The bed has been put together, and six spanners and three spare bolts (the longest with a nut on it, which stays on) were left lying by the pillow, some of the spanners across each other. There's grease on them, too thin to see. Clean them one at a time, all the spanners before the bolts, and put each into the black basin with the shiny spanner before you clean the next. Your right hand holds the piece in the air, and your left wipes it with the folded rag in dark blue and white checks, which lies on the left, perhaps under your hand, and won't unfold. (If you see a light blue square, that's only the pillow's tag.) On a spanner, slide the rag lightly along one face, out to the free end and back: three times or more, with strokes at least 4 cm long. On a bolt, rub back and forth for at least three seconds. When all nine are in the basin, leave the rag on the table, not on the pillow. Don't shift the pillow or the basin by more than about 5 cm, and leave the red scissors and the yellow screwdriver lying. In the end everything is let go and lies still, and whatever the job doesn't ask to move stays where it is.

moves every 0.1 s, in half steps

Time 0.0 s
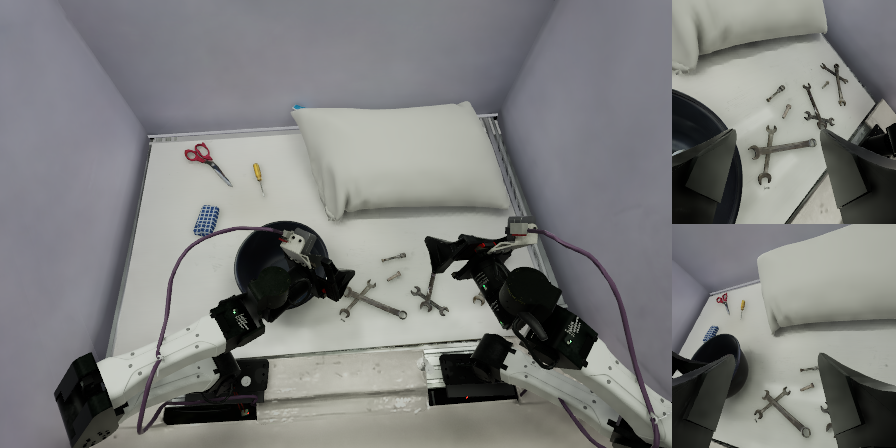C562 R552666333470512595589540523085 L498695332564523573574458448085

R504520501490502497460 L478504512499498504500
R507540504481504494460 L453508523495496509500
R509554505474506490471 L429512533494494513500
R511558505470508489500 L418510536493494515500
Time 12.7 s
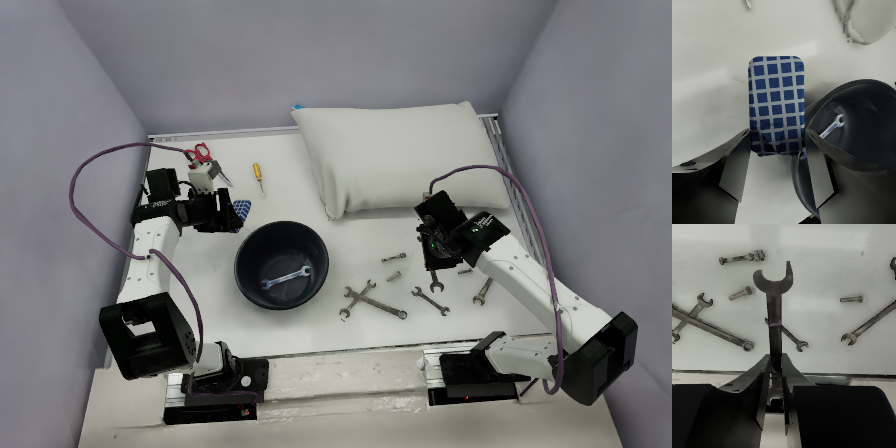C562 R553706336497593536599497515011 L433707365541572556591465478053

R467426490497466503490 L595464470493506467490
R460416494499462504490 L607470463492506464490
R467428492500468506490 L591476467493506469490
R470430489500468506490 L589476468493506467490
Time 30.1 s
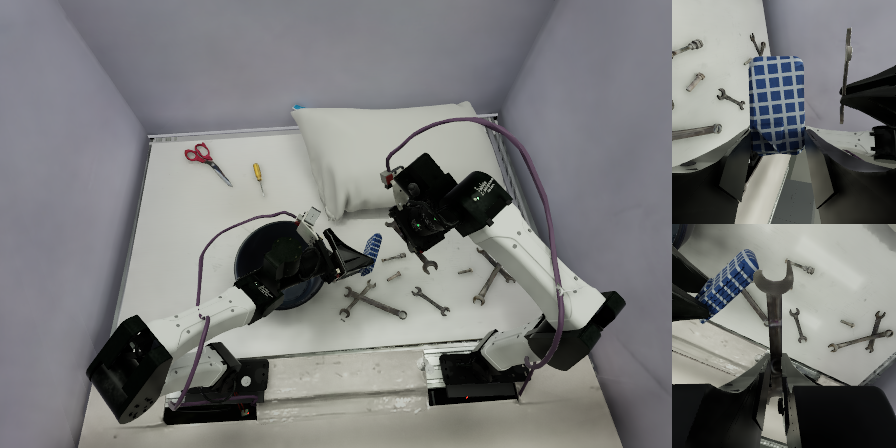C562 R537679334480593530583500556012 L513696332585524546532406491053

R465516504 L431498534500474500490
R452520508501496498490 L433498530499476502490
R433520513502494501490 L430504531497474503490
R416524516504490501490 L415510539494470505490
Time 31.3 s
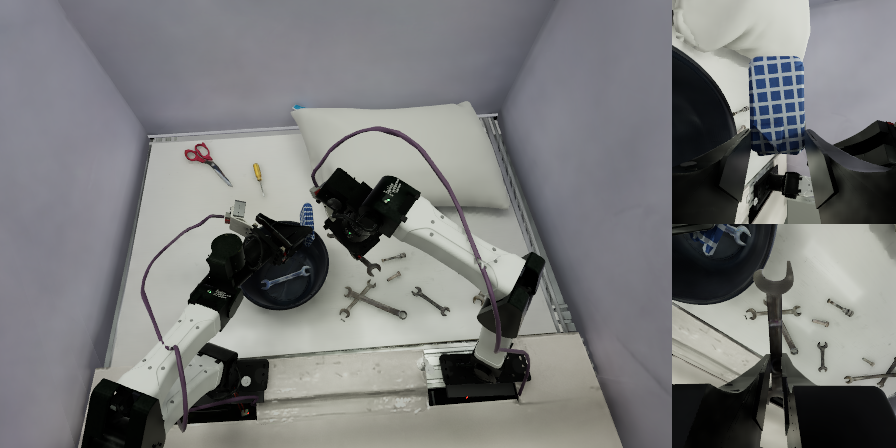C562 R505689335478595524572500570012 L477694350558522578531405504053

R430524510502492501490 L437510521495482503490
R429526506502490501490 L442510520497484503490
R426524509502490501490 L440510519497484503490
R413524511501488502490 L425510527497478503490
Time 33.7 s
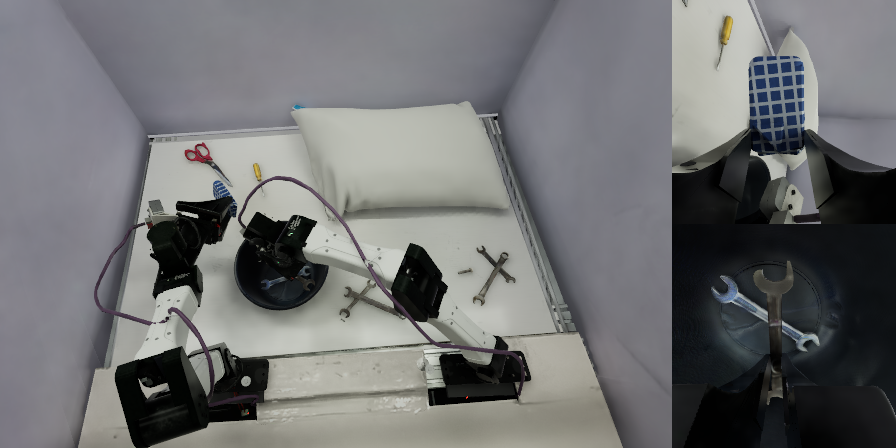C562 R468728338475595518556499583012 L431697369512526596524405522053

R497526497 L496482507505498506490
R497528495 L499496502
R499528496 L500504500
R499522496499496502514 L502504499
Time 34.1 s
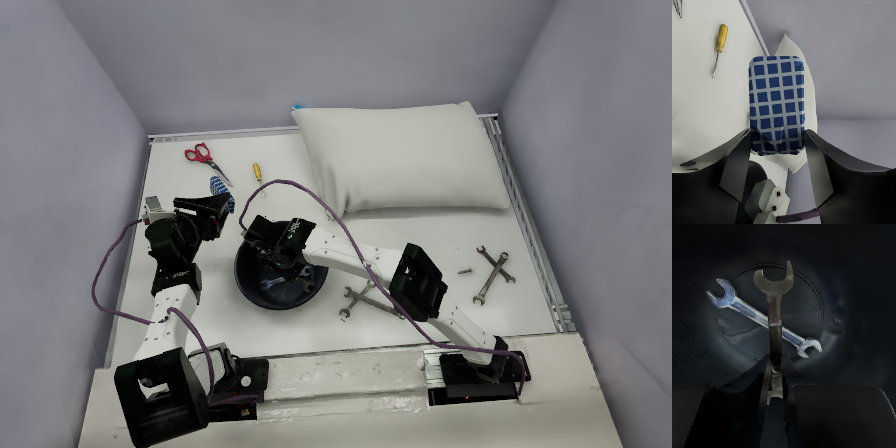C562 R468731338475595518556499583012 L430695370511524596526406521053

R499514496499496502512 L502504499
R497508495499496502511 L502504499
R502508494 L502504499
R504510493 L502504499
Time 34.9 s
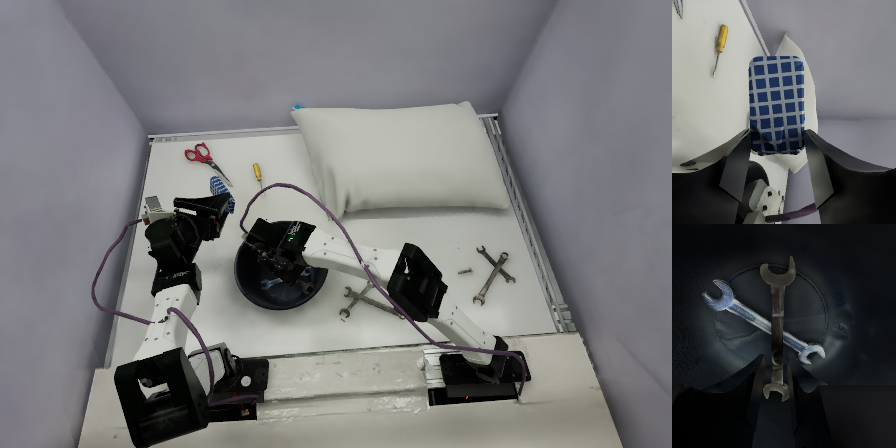C562 R468734337475595518555499583023 L430695370511524596526406521053

R498492499
R498490501
R498490499
R499490502
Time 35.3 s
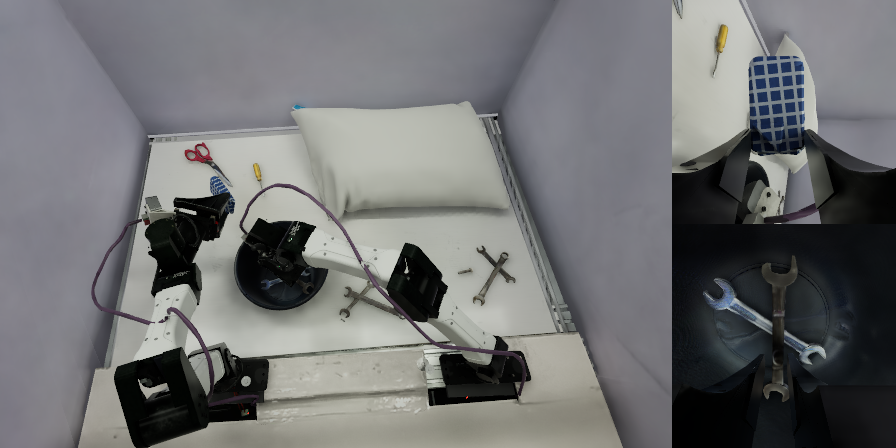C562 R468734337474595517554499584023 L430695370511524596526406521053

R499490502
R500494500
R500496500
hold
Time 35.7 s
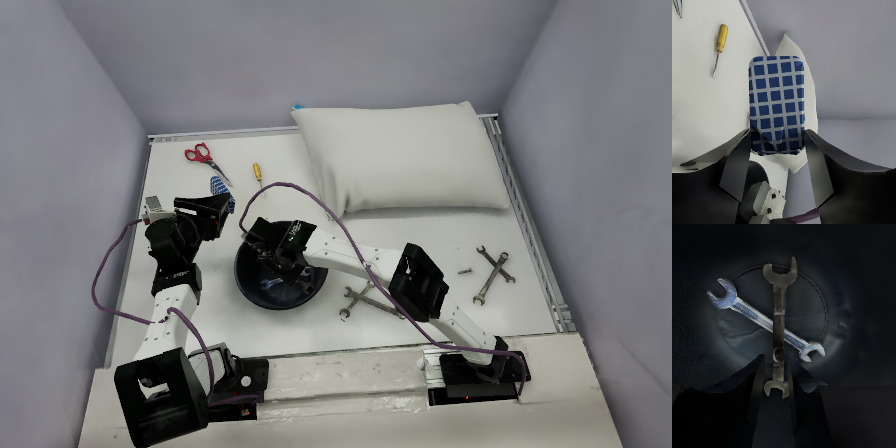C562 R468732337473595518554499584023 L430695370511524596526406521053

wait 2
R506470500
R513440498
R526394495500500500515
R533354495502502501515
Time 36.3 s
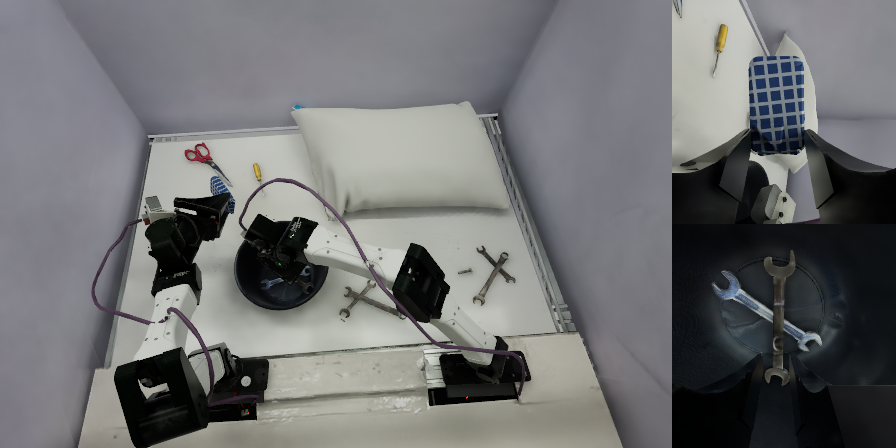C562 R469729337474595517554499584027 L430695370511524596526406521053

R559342491502502501511
R586354484501504498500
R613408480496504493500
R620452484495504490500
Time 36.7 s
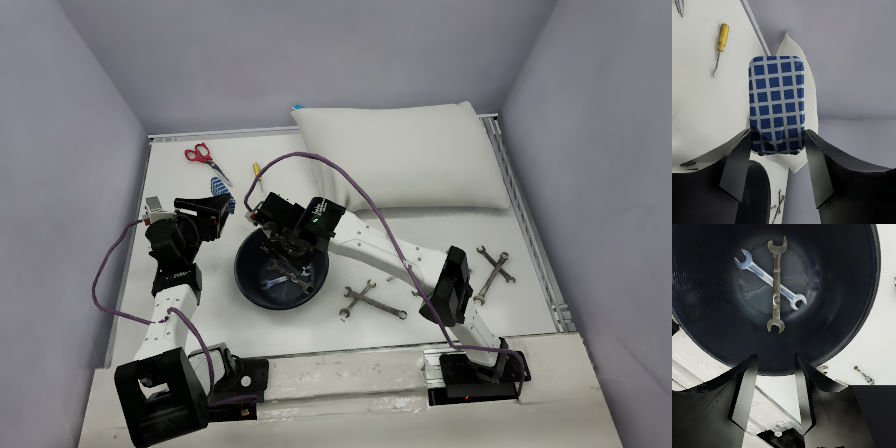C562 R478701334468593521555500584037 L430696370511524596526406521053

R616490489493504488500
R581508495495504490500
R568514497498502493500
R568514497499502498500
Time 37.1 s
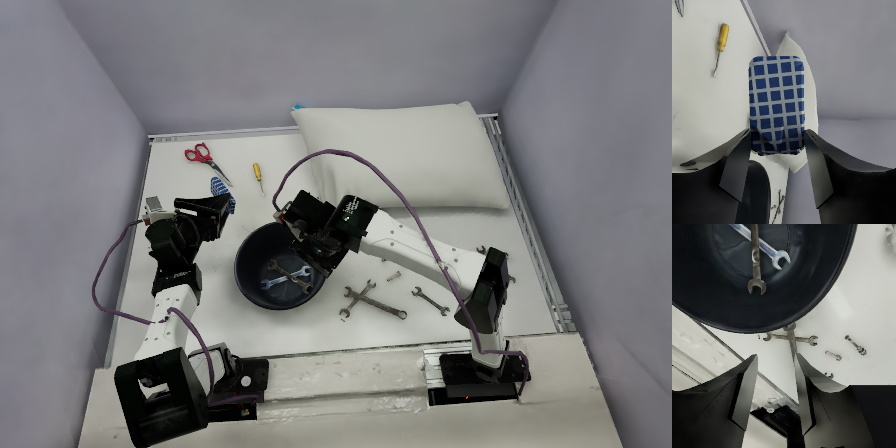C562 R493700331473594519556499583037 L430696370511524596526406521053

R583516496
R564506503
R560506503503504505500
R560514501
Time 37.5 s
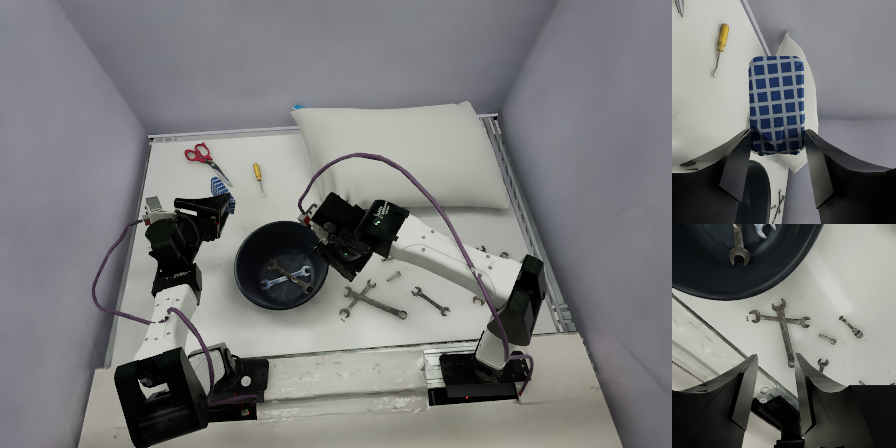C562 R505700330473594520557499582037 L430696370511524596526406521053

R578528496
R560520501
R558520503
R558526501500502500500
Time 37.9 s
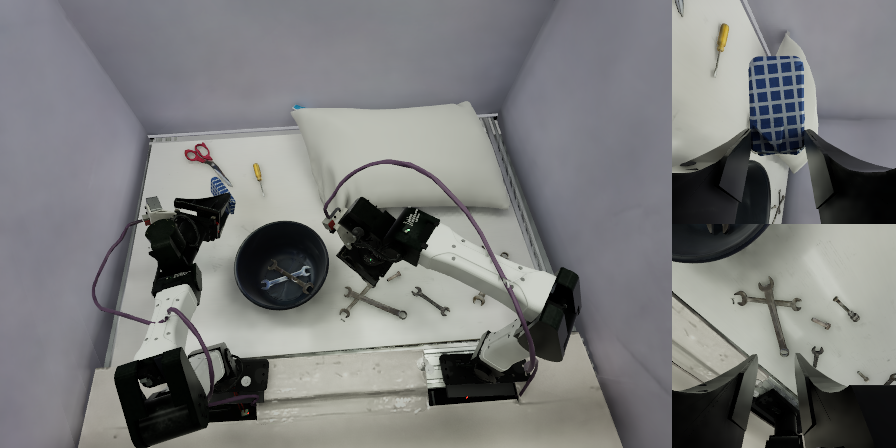C562 R517701328472594521558499581037 L430696370511524596526406521053

R576538496
R561528500
R559528499
R559532497500500500500
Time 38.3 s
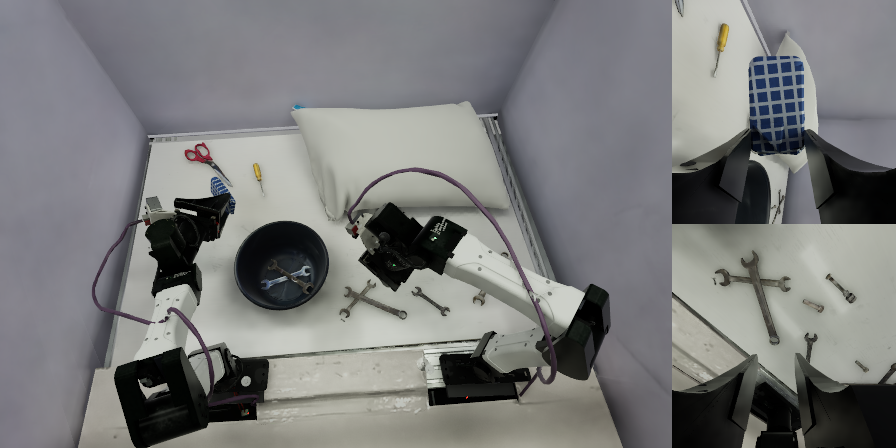C562 R527703326472594522559499581037 L430696370511524596526406521053

R576544492
R560534495
R557530496498500499500
R559534497
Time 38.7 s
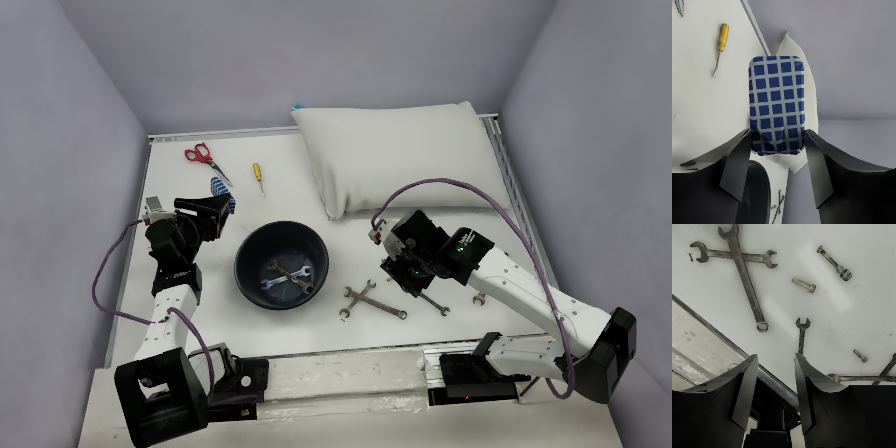C562 R539708324472593524560498580037 L430696370511524596526406521053

R576544492494502498500
R559536493
R557538492
R555544491494496498500
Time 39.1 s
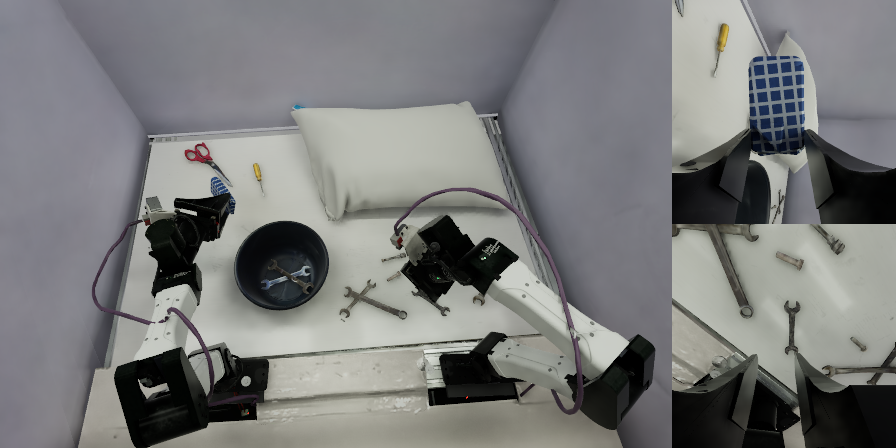C562 R550712323472593525562498578037 L430696370511524596526406521053

R564552488492498498500
R555544490494498498500
R537542495496496499500
R522544496494494498500
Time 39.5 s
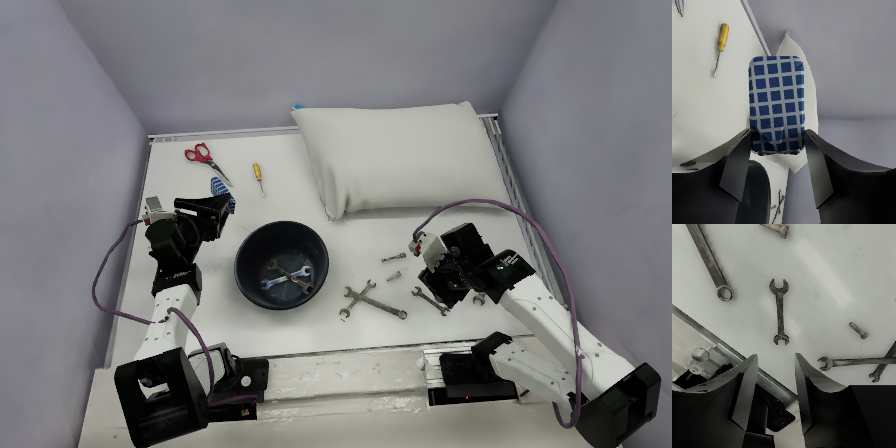C562 R559717321472593526563498577037 L430696370511524596526406521053

R515544498494494498500
R511540499494496500500
R508532502
R506528502
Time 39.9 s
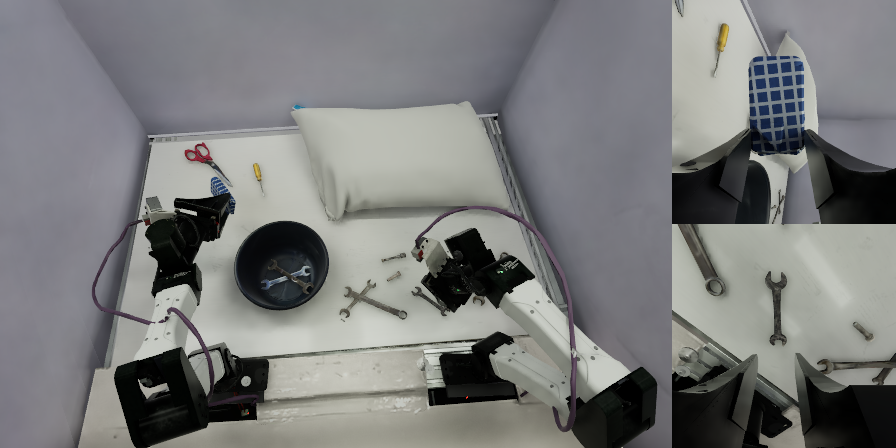C562 R561722321472593525562498578037 L430696370511524596526406521053

R506528502
R506528500494500500500
R507528498494500500500
R504522499494500500500
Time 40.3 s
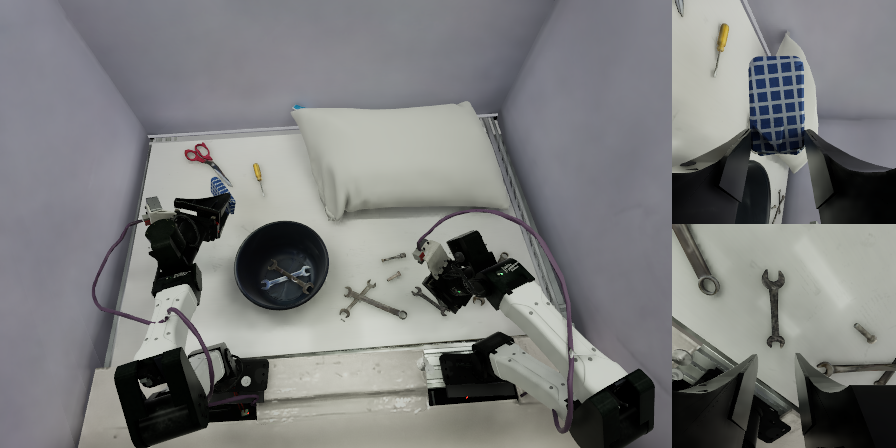C562 R562724321472593525562497578037 L430696370511524596526406521053

R502518499494500500500
R500514500492500500500
R500514500492500500500
R501514498492502500500
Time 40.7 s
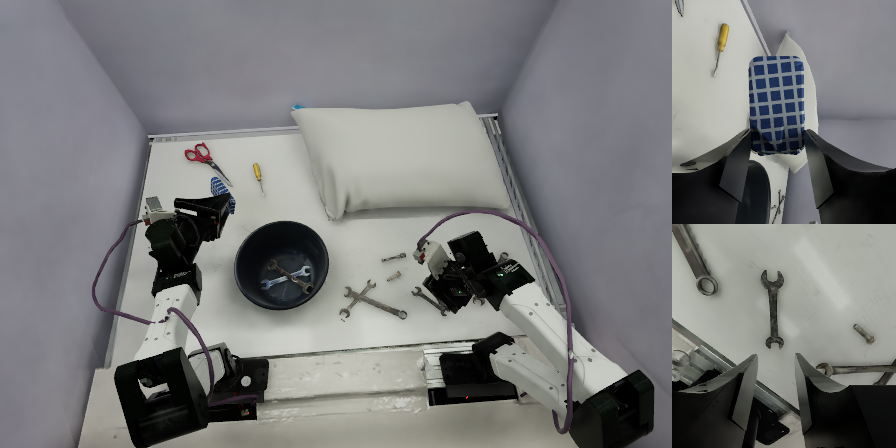C562 R562724321472592526562497579037 L430696370511524596526406521053

R501514498492502500500
R501512498492502500500
R501510496494500498500
R501506498
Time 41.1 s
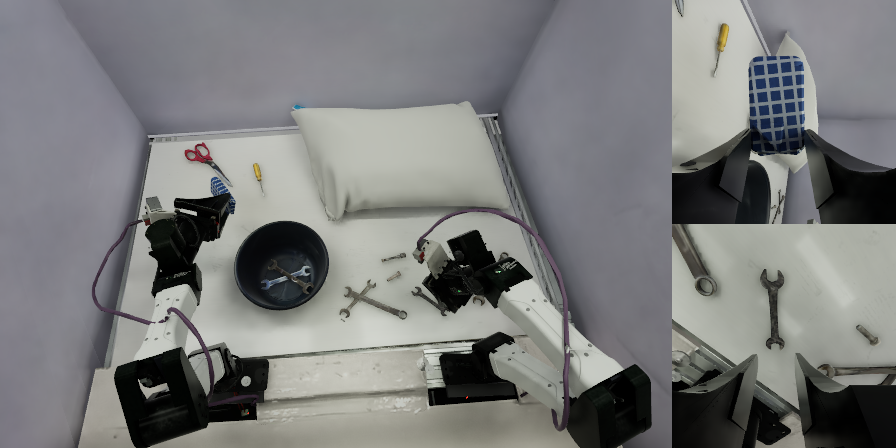C562 R563726321472593523562499578037 L430696370511524596526406521053

hold
hold
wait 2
R496516501
R492536500
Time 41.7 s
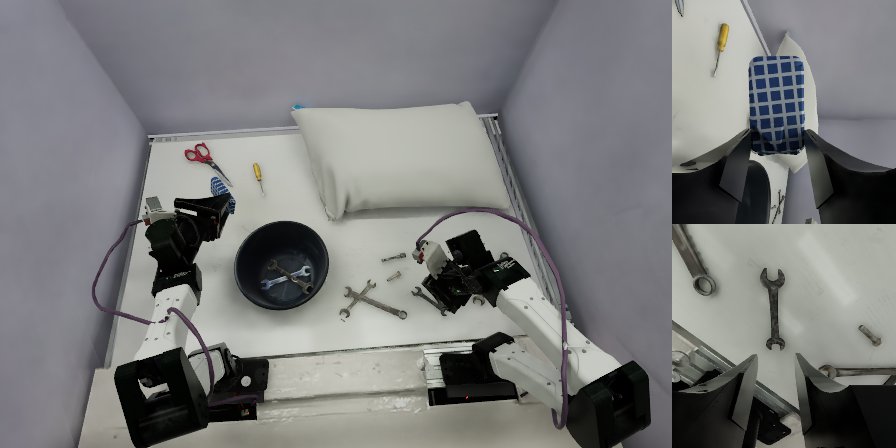C562 R563727321472593522562500578037 L430696370511524596526406521053

R492552500
R491552502500498500500
R493542510
R492532512
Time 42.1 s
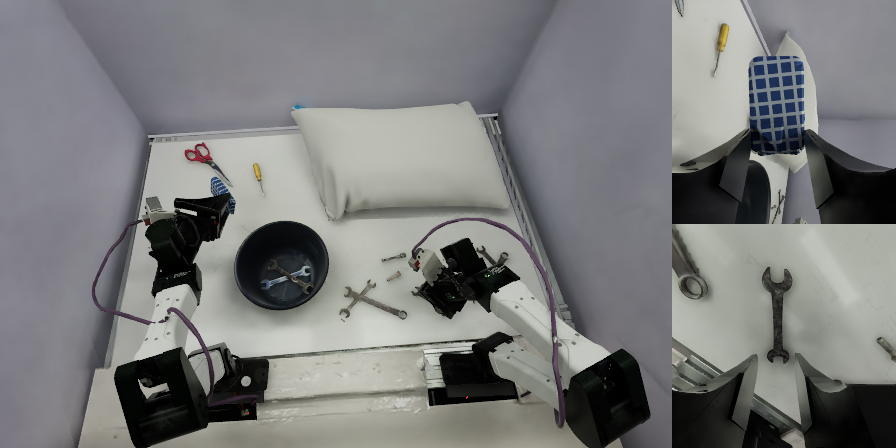C562 R562735319473594520561500579037 L430696370511524596526406521053

R492522512
R493518508
R494518507
R497520503
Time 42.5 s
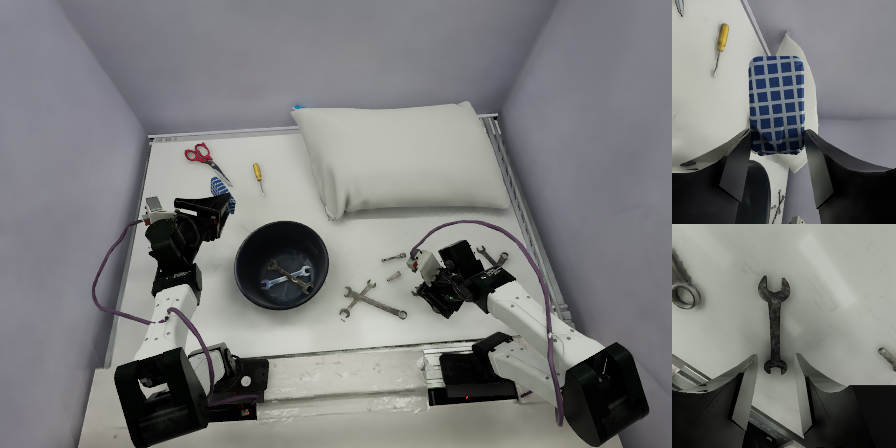C562 R562738321472593522560500580037 L430696370511524596526406521053

R498522501
R498522501
R498516501
R498508501
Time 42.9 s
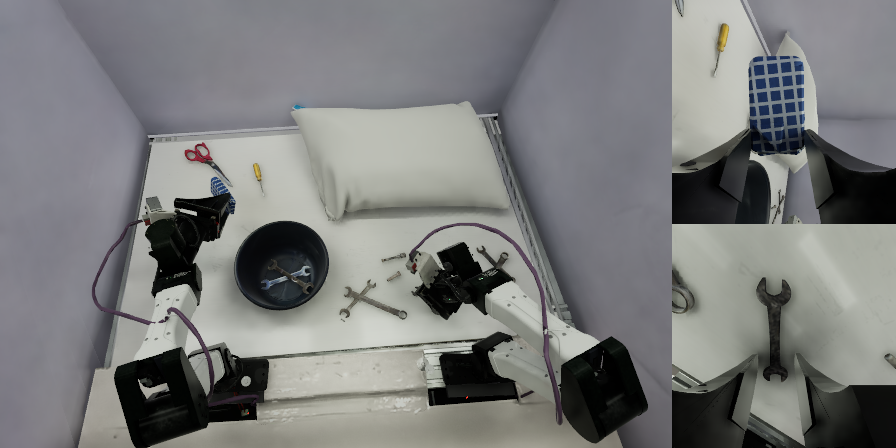C562 R562740321472593522560500580037 L430696370511524596526406521053

R498506501
R498506501
R498506501
R498506501
R498506501
R498506501
R498506501
R498506501
R498506501
R498506501
R498506501
R498506501500502500462
R498506501500502500462
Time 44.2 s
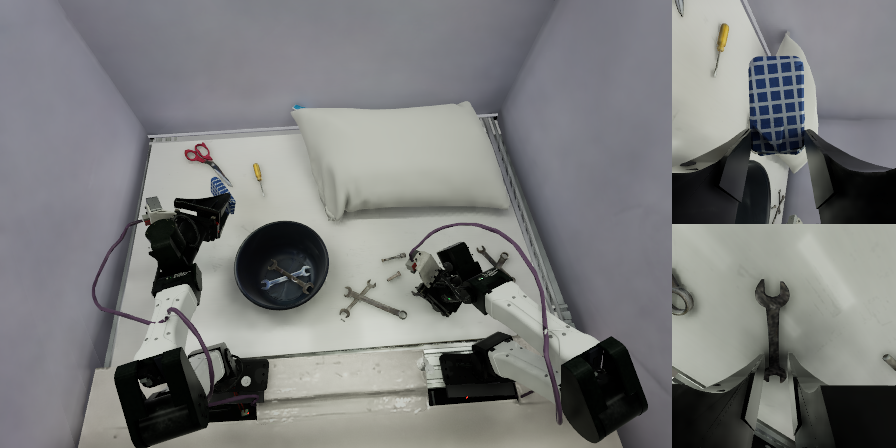C562 R561740321472593523560499580024 L430696370511524596526406521053

R499506498498502499476
R501506496498502499490
R501506496498502499490
R501504498498502499490
R501484496 L527500487500510500490
R501462498 L556500475500518500490
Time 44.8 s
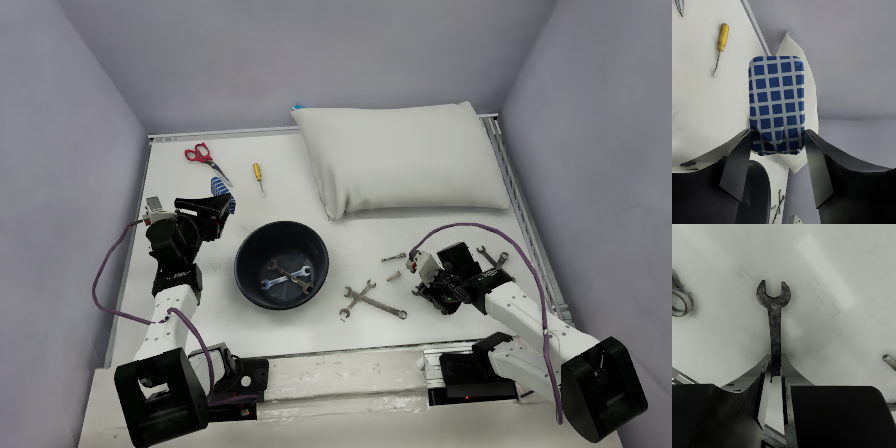C562 R561740321472593523561499579010 L431696369512525596526406521053

R498438499500504500490 L580500464501526498490
R496414499498508499490 L592498459500530500490
R494400505502512501490 L590500458498530499490
R500420500500510500490 L568504468496524499490
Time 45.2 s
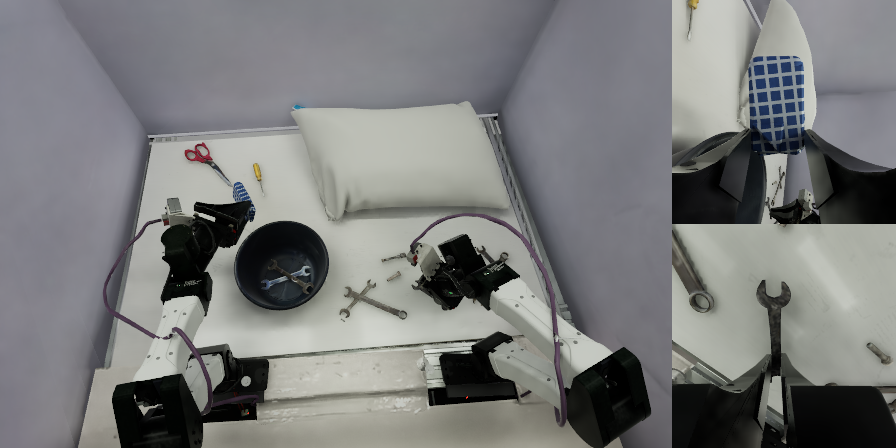C562 R560732322471593524562500578010 L443695364524523594529405516053

R503424497497512497490 L566508468496524499490
R501422496495514494490 L569510466496526499490
R493406502497516495490 L583510460496530499490
R494420505499514496490 L571506465498524499490
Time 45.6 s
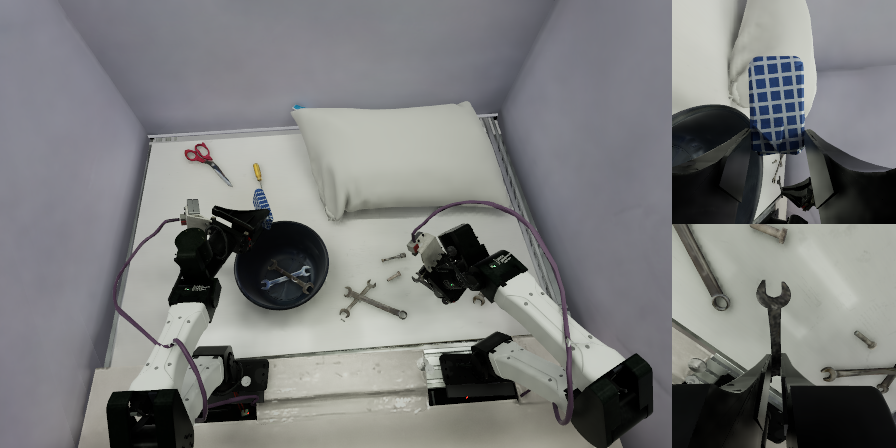C562 R557720323471592525566500575010 L456695359537524590530406512053

R494424505497516495490 L569502466498524499490
R493426504495518494490 L569504466498524499490
R484414510495518494490 L578506463498526501490
R487424509499516496490 L564506469498520501490
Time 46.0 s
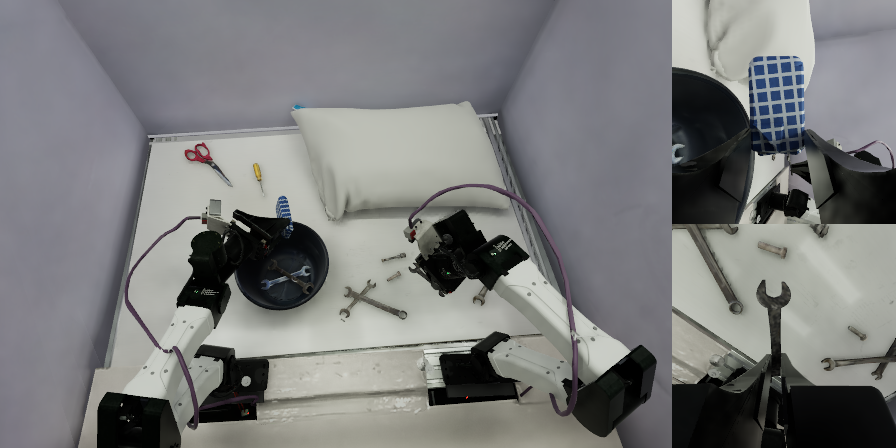C562 R553710325472593525570501572010 L468695353551524583532406507053

R486428511499518496490 L561506470498518501490
R484430510498518493490 L561504470498518499490
R476418518499518496490 L572504468498522499490
R483430516501516496490 L560504474498518499490
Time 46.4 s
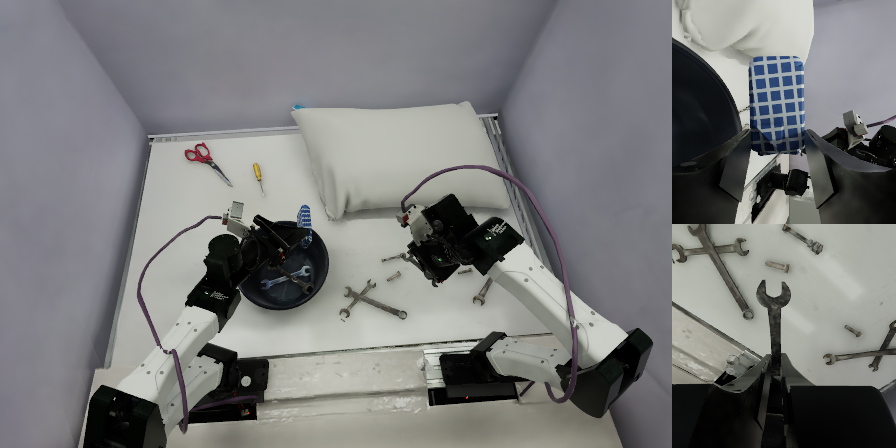C562 R548700328474593526573502568010 L479695347561524575533406504053

R485430514501518496490 L559504478498518499490
R486428512500518494490 L563498477500518500490
R478418518500520494490 L577492473502522499490
R483432516502516494490 L567486480505518497490
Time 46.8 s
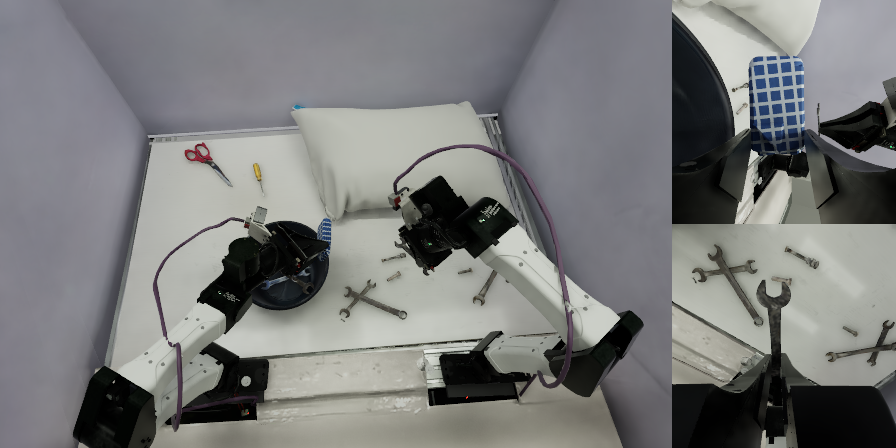C562 R542692332475593527577502564010 L488699342568528568535406503053

R491438510500518494490 L565476486507516496490
R496440507500516494490 L568466489508518494490
R490430512502516494490 L580460484511520493490
R495442509502514494490 L570456490511518491490
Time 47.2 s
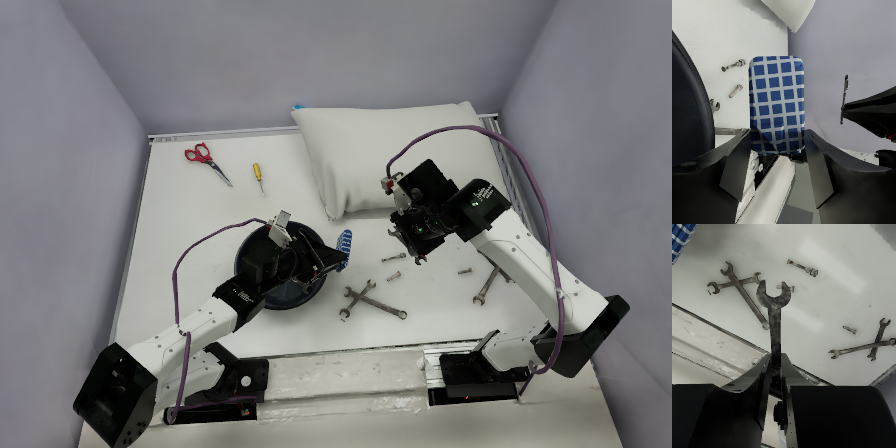C562 R537683335477593529581502559010 L500701336576531557537407500053

R506462500502512494490 L572454490511518491490
R519478493500508494490 L574452491509518490490
R521484494500506494490 L588450485509522490490
R518482497504504495490 L575452487510520488490
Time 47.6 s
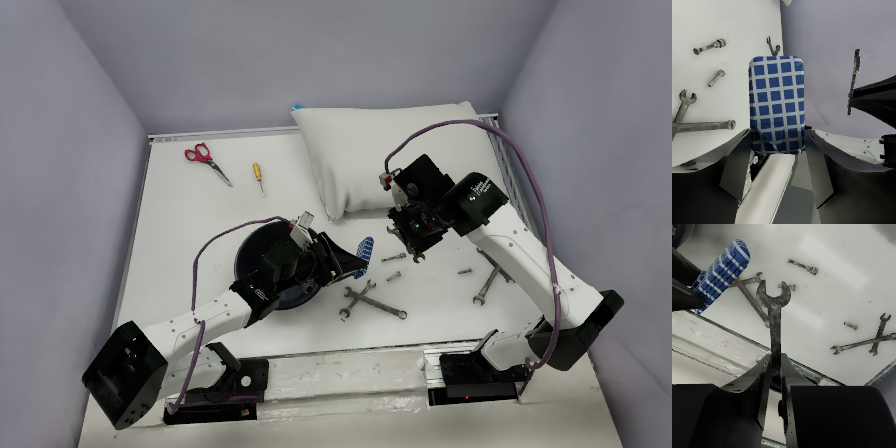C562 R536682335479594527582502557010 L511700332582530548537407496053

R515482498503504497490 L574452489510520488490
R513480500505504497490 L571450492509518490490
R512482502505504497490 L576446492507520490490
R508488500 L571446488507520490490
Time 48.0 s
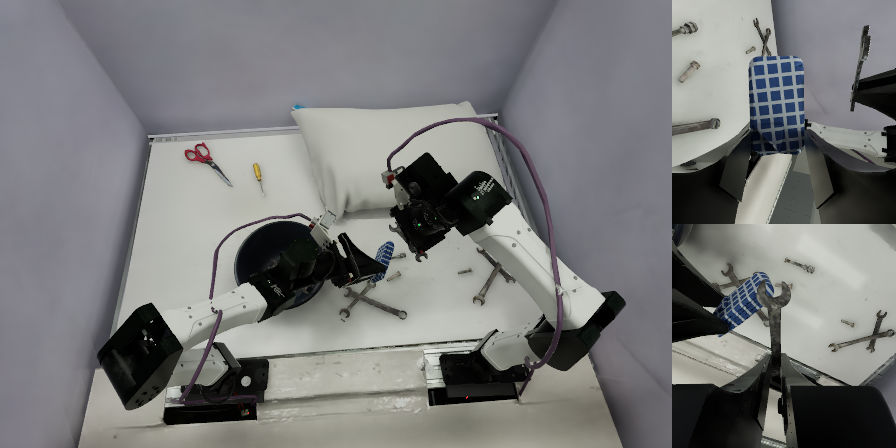C562 R537680335480594529583500556010 L520699330586530541536407493053

R506496500 L552452493507516490490
R504498499 L544458492507514492490
L540460493507514492490
L537460495505512491490
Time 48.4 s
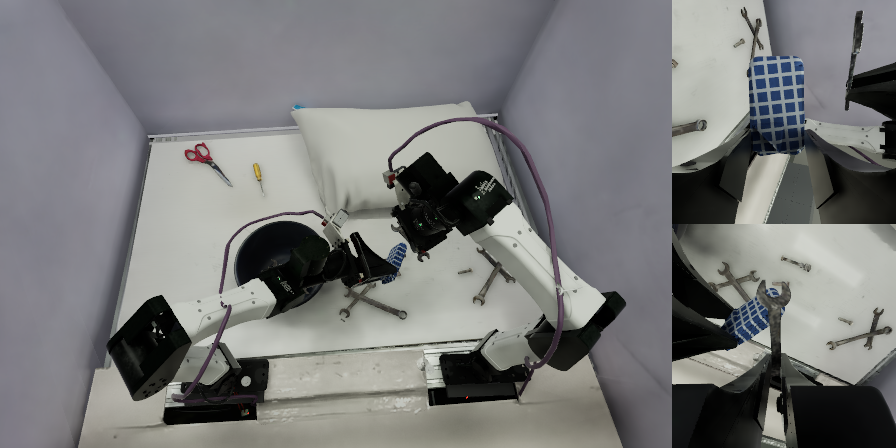C562 R538680335482594529583499555010 L526697328589529536534407490053

L535462496505512491490
L532464497505512491490
L532464497504512493490
L532464497504512493490
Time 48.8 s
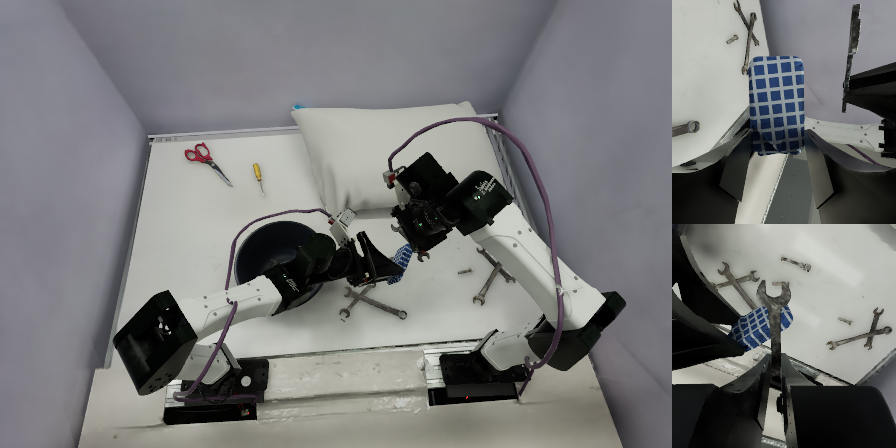C562 R538680335482594529583499555010 L529696327590528533533406489053

L528464496506510493490
L522470496504508493490
L516476496504508495490
L513476500504506495490
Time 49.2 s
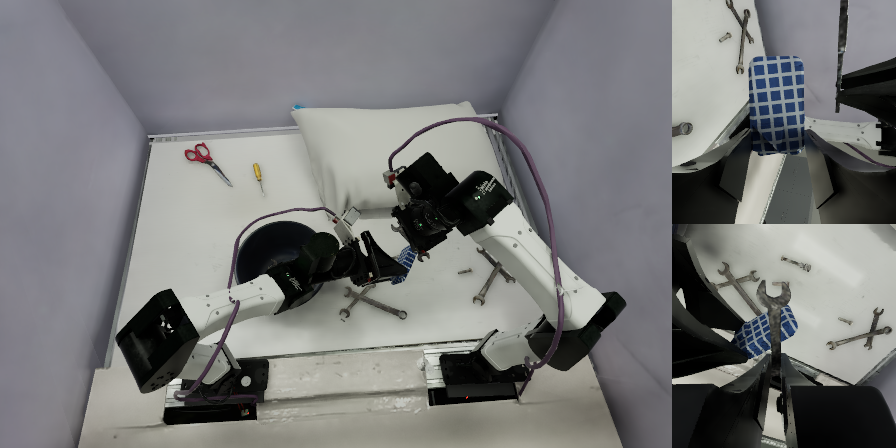C562 R538680335482594530583499555010 L531694327591527532532406488053

L512476502504506495490
L512476502504506495490
L512476502504506495490
L510478501504504495490
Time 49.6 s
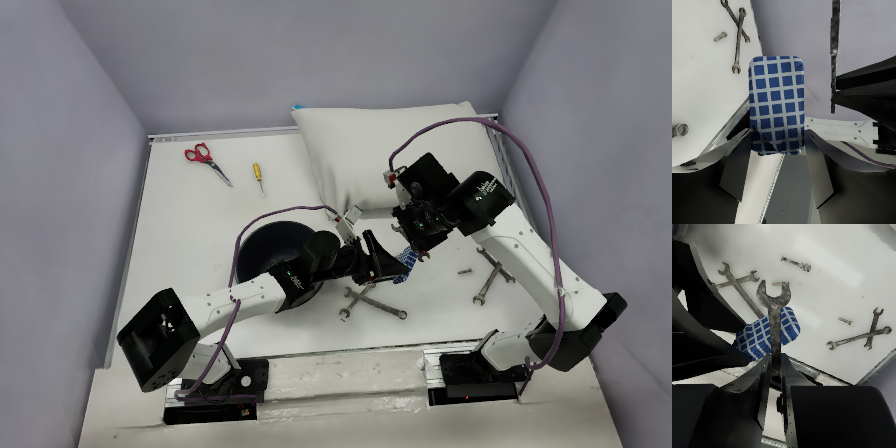C562 R538679335481594530583499555010 L532693327592526530531406487053

L506486502
L502494501
hold
hold
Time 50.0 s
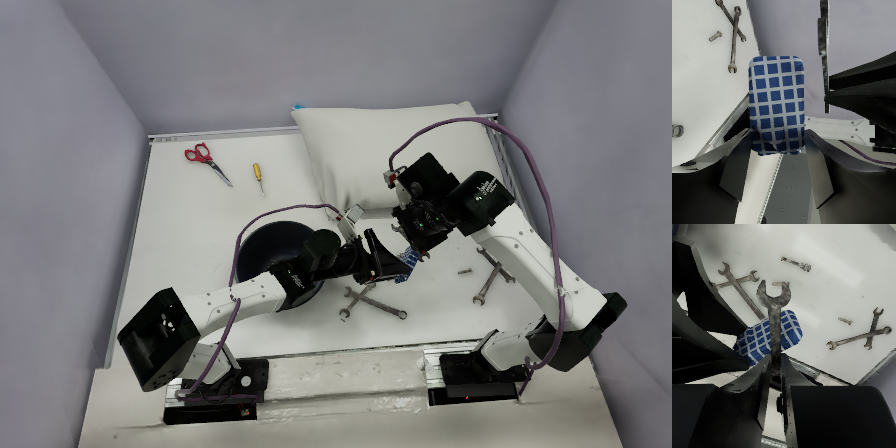C562 R538679335481594530583499555010 L532692327592525529530406487053

hold
L501480502
L501462502
L499450502
L496448499
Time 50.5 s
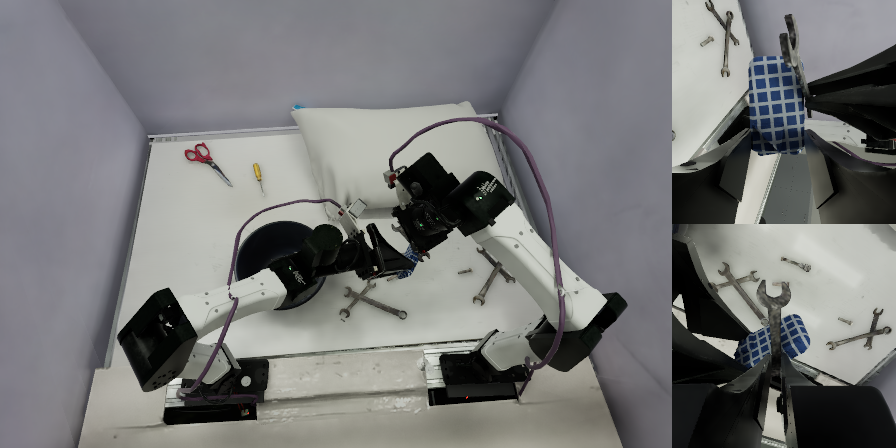C562 R538679335481594530583499555010 L534688328593524530529405485053

L486466504499496504490
L481468515502494501490
L468470538503486497490
L457472560506480495490
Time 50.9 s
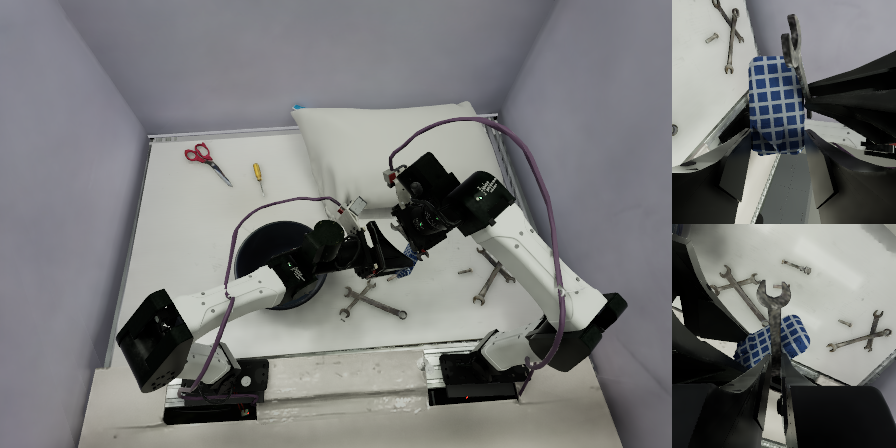C562 R538679335480593531583499555010 L532687329591528530533406489053

R503502497 L447472580506474495490
R504504495 L442474583506472495490
R504504495 L451474565506478495490
R504504495 L460474549506482495490
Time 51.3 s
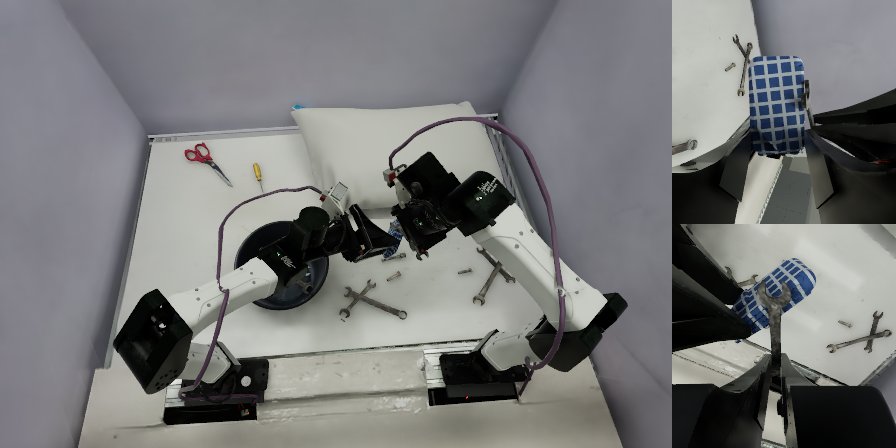C562 R538679335480593531583499555010 L525687340587528541534406492053

R504504495 L482474518506492495490
R504504495 L500472494506500495490
R504504495 L518472462506508495490
R503504497 L534470437506516493490
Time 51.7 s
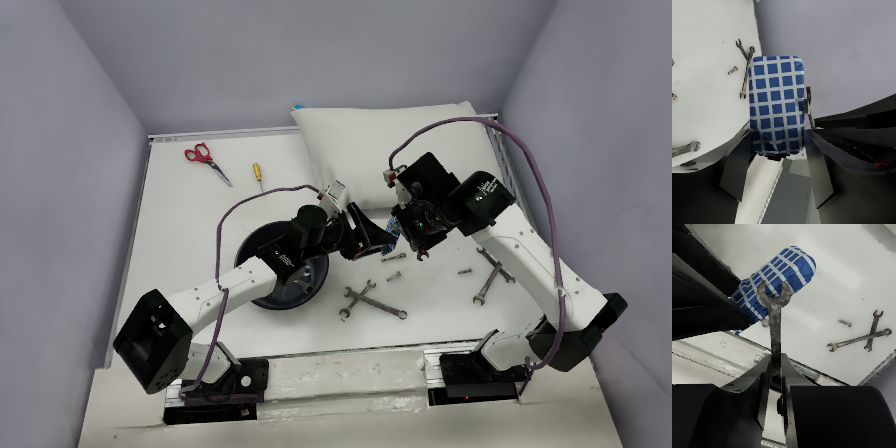C562 R538679335481593530583499555010 L526687340587528540534406492053

R502502499 L534470437506516493490
L533468433506518493490
L530468434506516493490
R497500503 L524470440506514493490
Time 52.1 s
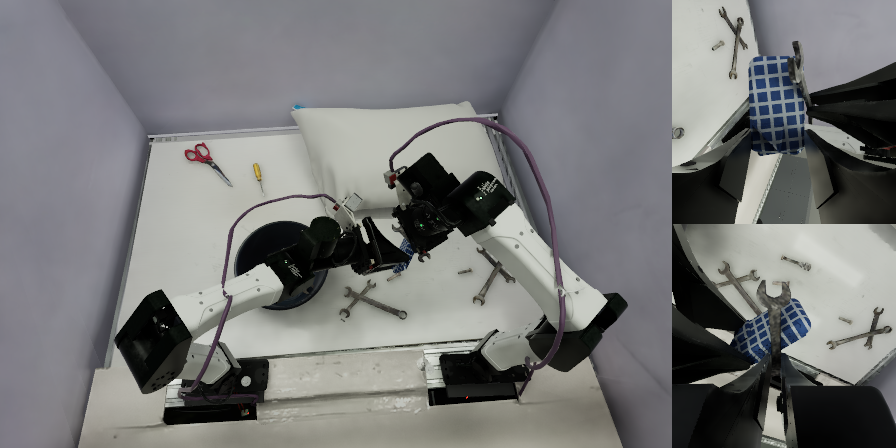C562 R538679334481594530583499555010 L531687331590528532533406489053

R497500503 L521470444506514493490
R497500503 L515468458504510493490
R494500507 L503468484505504491490
R494500507 L491468508505496491490
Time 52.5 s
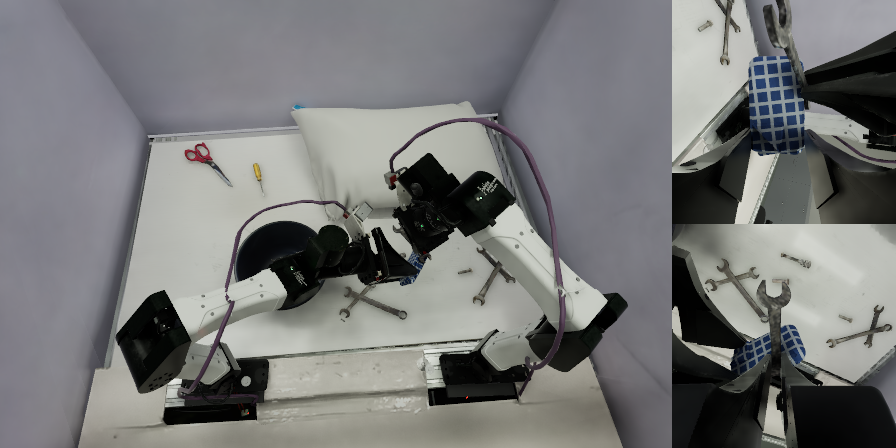C562 R539679334482594529583499555010 L535687324592529526533406487053

R494500507 L473472542504486493490
R494500507 L461472566504480493490
R496500505 L459472567504480493490
L455472574506476493490
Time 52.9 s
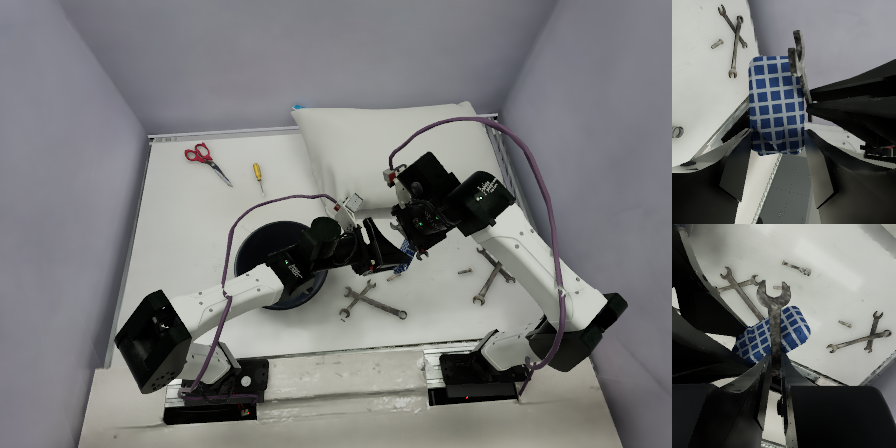C562 R538679335480593531583499555010 L531687331590528532533406489053

R504504495 L451472573506476493490
R504504495 L456474562506478493490
R504504495 L459474554506480495490
R506504495 L466476542506484495490
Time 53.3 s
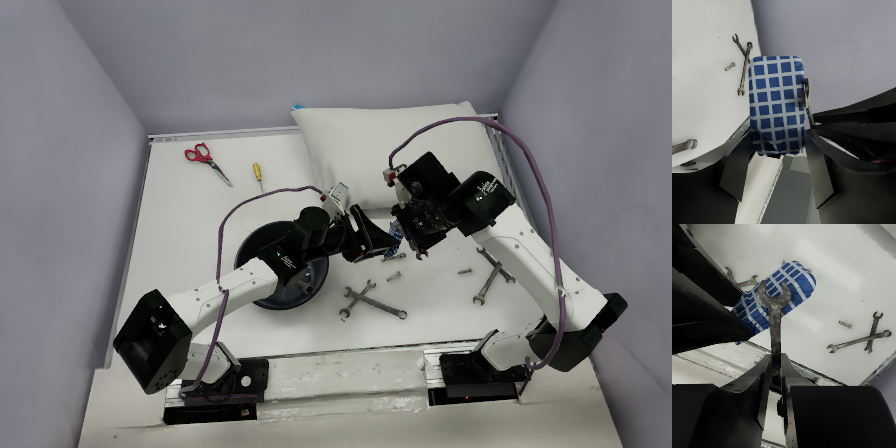C562 R537679336480593531583499555010 L526687339587528540534406492053

R504504495 L482474520506492495490
R504504495 L496474499506498493490
R504504495 L517472465506508493490
R506504495 L533472439506516493490
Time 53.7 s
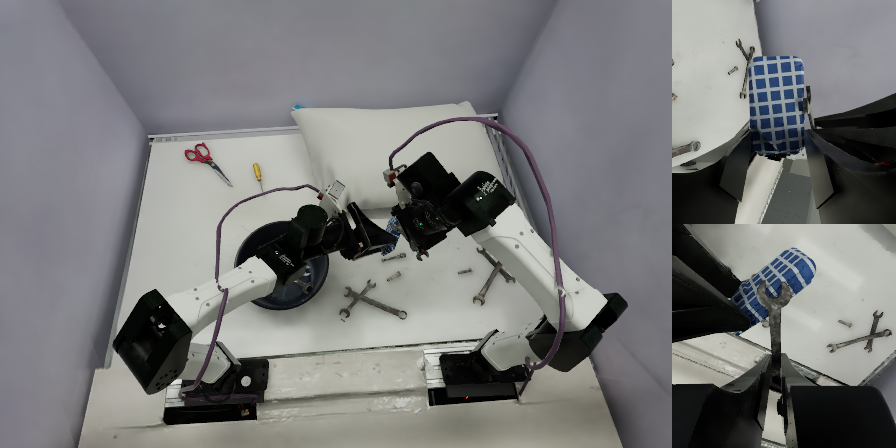C562 R538679335480593531583499555010 L525687341586529541534406493053

R503502497 L534472437506516493490
L536470429506518493490
L532470430504518493490
R497500503 L527470439505516491490
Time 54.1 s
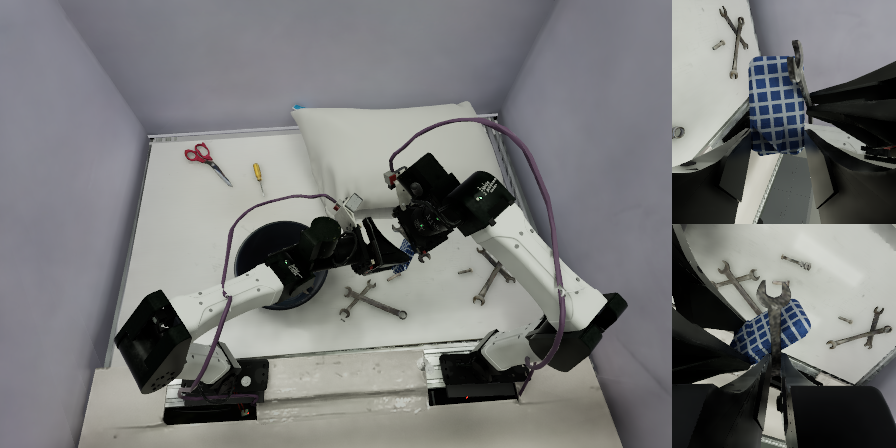C562 R539679334482594529583499555010 L532687329591529530534407488053

R497500503 L521470446505514491490
R496500505 L515468458505510491490
R493498508 L505468476505504491490
R493498510 L497468495505500491490
